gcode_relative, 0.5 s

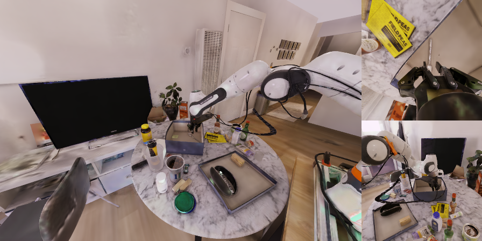R 770 -27 73, 5 -7 -100, 18 98 -6, 38. Camera 260 602 582, 65 -61 -45, -69 -72 -2

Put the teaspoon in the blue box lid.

G91 G1 X0.4 Y0.6 Z1.9 A0.0 B-0.2 C0.0 S38.2
